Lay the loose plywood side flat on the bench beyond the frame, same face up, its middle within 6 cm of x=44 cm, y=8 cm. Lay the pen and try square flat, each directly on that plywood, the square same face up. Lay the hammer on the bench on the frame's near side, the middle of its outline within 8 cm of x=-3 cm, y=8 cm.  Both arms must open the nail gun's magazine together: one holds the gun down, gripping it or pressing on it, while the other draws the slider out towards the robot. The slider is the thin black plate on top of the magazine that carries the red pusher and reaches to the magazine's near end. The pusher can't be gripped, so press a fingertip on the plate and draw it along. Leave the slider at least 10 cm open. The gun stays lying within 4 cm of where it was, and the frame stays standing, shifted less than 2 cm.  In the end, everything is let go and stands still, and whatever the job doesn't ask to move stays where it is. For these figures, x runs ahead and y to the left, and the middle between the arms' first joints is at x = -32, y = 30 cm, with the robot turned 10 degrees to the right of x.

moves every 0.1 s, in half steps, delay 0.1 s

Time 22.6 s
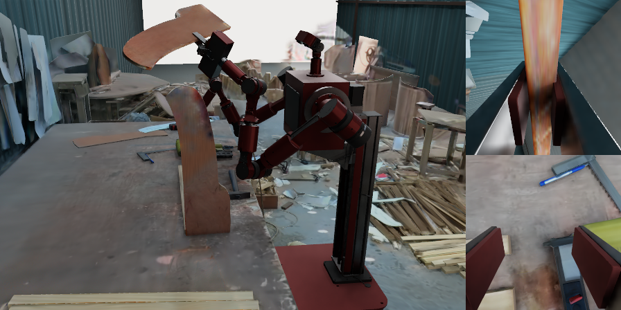C520 R433665788443582499497499600052e507670816 L459536668431447549537416461012e515654625

L460582590500500484490
L452598569496498481490
L450608553494496481490
L448616533492494479490e560540526
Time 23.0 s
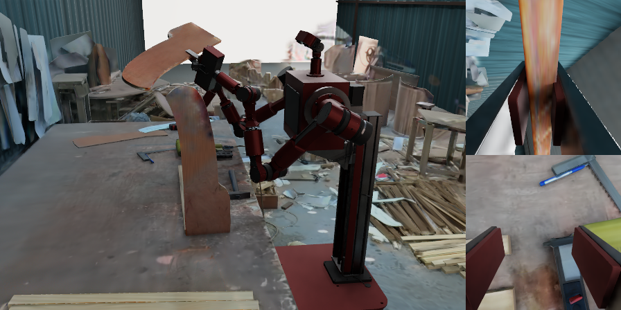C520 R433665788443582499497499600052e507670816 L449557685424458549527410465012e528663637

L448620521492492477490e556536522
L448622515494492477490
L449622511492492479490
L447622508490492479490
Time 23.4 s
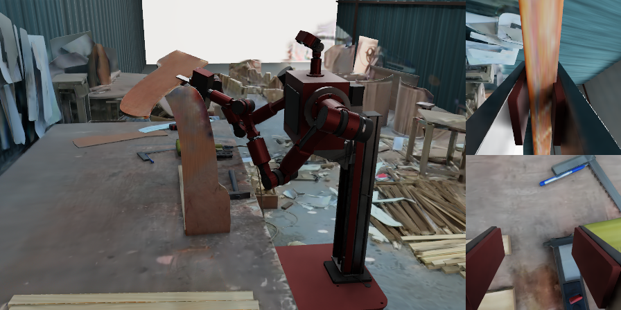C520 R433665788443582499497499600052e507670816 L438584688415474547513405472012e539670640

L449620511490492479490
L449620511492492479490e538510522
L449620509492492479490e537504528
L449620511492492477490
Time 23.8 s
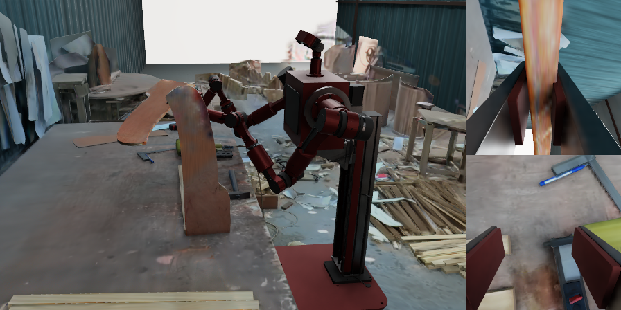C520 R433665788443582499497499600052e507670816 L426611690410492543499402479012e545673642

L449620511492492479490
L449618509492492479490
L449618511492492479490
L449616511492492479490
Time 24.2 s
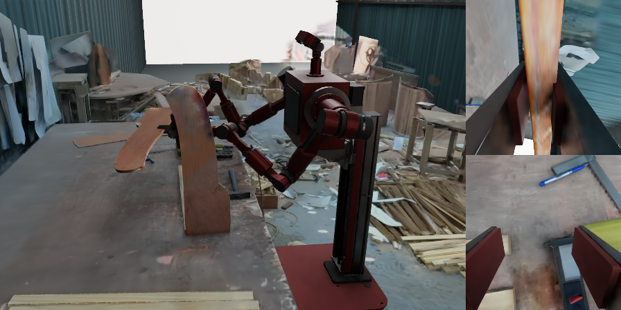C520 R433665788443582499497499600052e507670816 L415639692408510537483402485012e548671646

L449614509492492479490
L449612509492492481490
L449612511490492481490
L449612511490492479490
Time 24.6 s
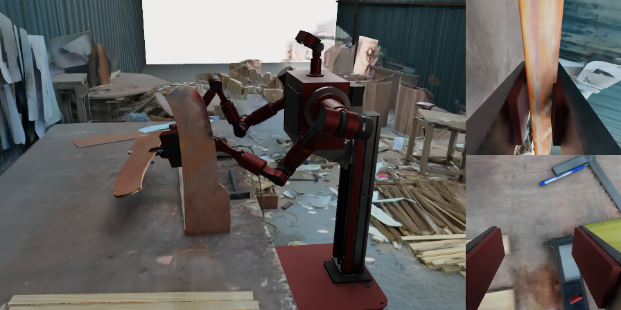C520 R433665788443582499497499600052e507670816 L404666694409528529468406490012e544665649

L449610511492492481490
L459592508493494487490
L471576505493498491490
L484560500e465494470
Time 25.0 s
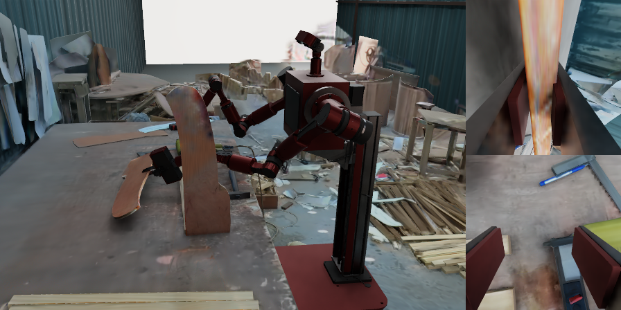C520 R433665788443582499497499600052e507670816 L396689696412541524457410492012e535658648

L492544497
L498538500
L498534498
L498522500
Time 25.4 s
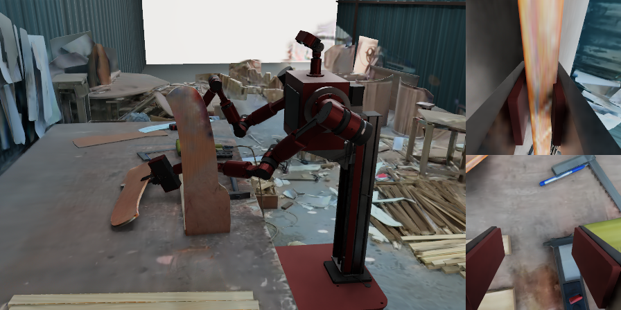C520 R433665788443582499497499600052e507670816 L395695696411539524458409494012e530658644

L500514500
L500506500e501494506
Le503494508
hold
